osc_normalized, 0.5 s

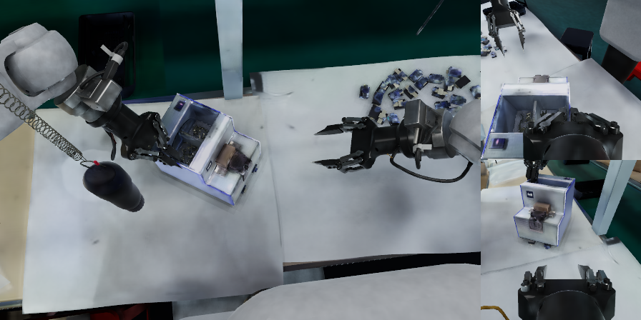R 361 -159 86, 21 71 -67, 96 -28 0, 58. L 345 103 127, -38 -55 -75, -83 56 1, 5. Camera 121 23 879, 28 -3 -96, -12 -99 0

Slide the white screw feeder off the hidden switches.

[-0.098, 0.385, 0.194, -0.040, 0.024, -0.245, -0.33, 0.000, 0.000, 0.000, 0.000, 0.000, 0.000, 1.00]
